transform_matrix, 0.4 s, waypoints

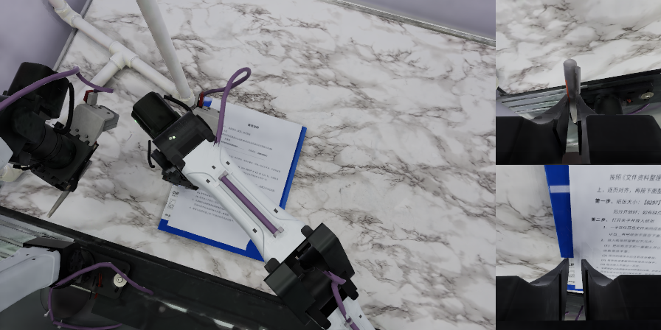R 226 155 42, 7 16 -99, 0 -99 -16, 18. L 153 343 100, -1 0 -100, -25 -97 1, 10. Camera 129 -11 748, 23 7 -97, 29 -96 0
right matrix: 0.998 -0.001 0.068 0.226 -0.012 -0.988 0.157 0.155 0.067 -0.157 -0.985 0.042; gripper: 0.018
left matrix: 0.969 -0.246 -0.014 0.153 -0.247 -0.969 -0.005 0.343 -0.013 0.008 -1.000 0.100; gripper: 0.010

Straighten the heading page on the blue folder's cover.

right matrix: 0.998 -0.004 0.070 0.225 -0.014 -0.988 0.154 0.154 0.069 -0.154 -0.986 0.049
left matrix: 0.966 -0.257 -0.009 0.152 -0.257 -0.966 -0.007 0.343 -0.007 0.009 -1.000 0.100; gripper: 0.000
